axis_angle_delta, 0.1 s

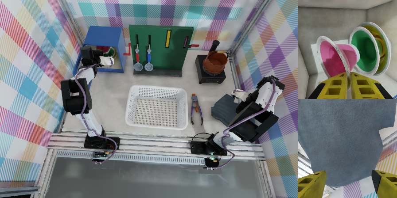R 204 -476 134, 1 -1 -100, 76 -65 1, 66. L 523 363 180, 91 -9 -41, -41 5 -91, 4. Camera -182 30 944, 46 2 -89, 5 -100 0

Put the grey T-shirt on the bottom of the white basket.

right position: 0.2 -0.2 -0.4; rotation: -0.75 -0.67 0.01 0.7; gripper: 9.3
left position: -0.2 0.0 -0.9; rotation: 0.02 1.00 0.00 3.3; gripper: 0.0
